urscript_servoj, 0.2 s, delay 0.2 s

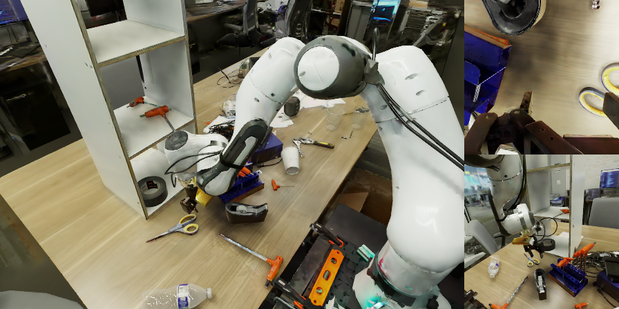R joints -16 44 25 -110 -51 141 41, 592 61 95, 2 -22 -98, -9 97 -22, 71. Camera 99 461 855, 50 -58 -65, -75 -66 0
servoj([-0.2813, 0.7632, 0.4389, -1.9246, -0.8983, 2.4590, 0.7111])
rq_move(32)

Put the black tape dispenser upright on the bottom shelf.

servoj([-0.3008, 0.7798, 0.5115, -1.8506, -0.7516, 2.1143, 0.3129])
rq_move(1)
